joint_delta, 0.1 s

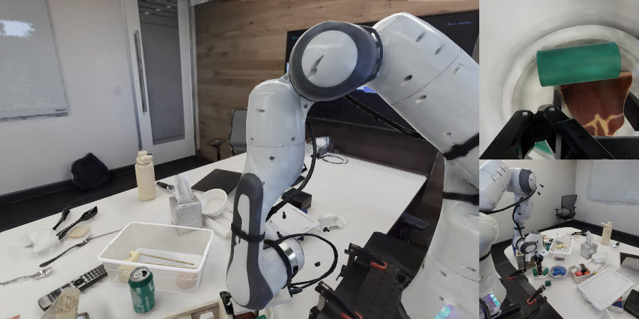R joints 26 51 4 -135 32 188 27, 378 170 11, 0 0 -100, 53 85 0, 63. Camera 79 545 657, 63 -70 -35, -74 -68 3

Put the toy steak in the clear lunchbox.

R525456474489503461501460
